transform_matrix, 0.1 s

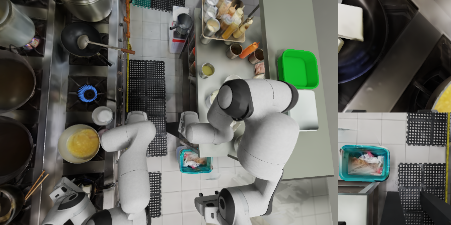R -328 -207 395, 1 1 -100, -2 100 1, 78. L -328 581 128, 26 13 -96, 76 58 29, 41. Camera 54 105 1045, 9 -15 -98, -1 -99 15
right matrix: -1.000 -0.021 0.011 -0.328 -0.021 1.000 0.011 -0.207 -0.011 0.011 -1.000 0.395; gripper: 0.078
left matrix: -0.595 0.760 0.262 -0.328 0.802 0.582 0.131 0.581 -0.053 0.288 -0.956 0.128; gripper: 0.041

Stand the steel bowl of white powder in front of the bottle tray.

left matrix: -0.697 0.696 0.170 -0.353 0.715 0.693 0.095 0.585 -0.051 0.187 -0.981 0.140; gripper: 0.042
